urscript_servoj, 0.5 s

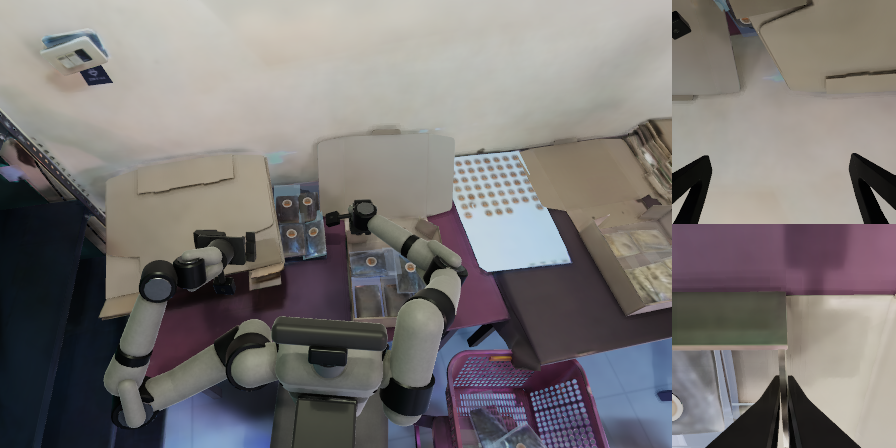R joints -46 20 -59 -84 -31 43 -76, 504 -56 79, 0 0 -100, 99 11 0, 5. L joints 52 72 127 -141 6 -66 -67, 281 252 415, 79 -3 -61, 0 100 -4, 89. Camera -181 -17 1263, 51 3 -86, 7 -100 1
servoj([-0.8063, 0.3436, -1.0325, -1.4590, -0.5343, 0.7556, -1.3345]) # right
rq_move(242) # right
servoj([0.8995, 1.2500, 2.2178, -2.4578, 0.1128, -1.1588, -1.1759]) # left
rq_move(3) # left

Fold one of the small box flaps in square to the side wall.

servoj([-0.8064, 0.3437, -1.0329, -1.4592, -0.5334, 0.7555, -1.3351]) # right
rq_move(180) # right
rq_move(1) # left
